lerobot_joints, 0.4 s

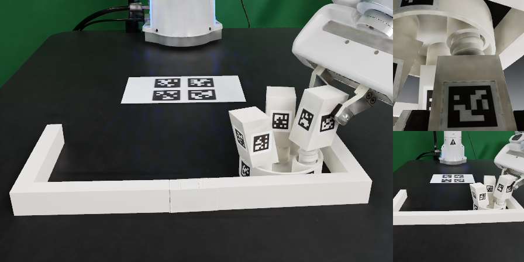R joints 62 53 -46 -108 -13 143 153, 616 122 96, 22 -65 -73, 94 33 0, 34. Camera 1094 -73 305, -89 8 -44, 10 100 -1
{"j1.pos": 62.0, "j2.pos": 52.8, "j3.pos": -46.4, "j4.pos": -107.9, "j5.pos": -13.0, "j6.pos": 142.9, "j7.pos": 153.5, "grip.pos": 43}

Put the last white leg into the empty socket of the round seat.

{"j1.pos": 63.2, "j2.pos": 55.7, "j3.pos": -48.1, "j4.pos": -107.3, "j5.pos": -8.0, "j6.pos": 144.0, "j7.pos": 150.8, "grip.pos": 0}
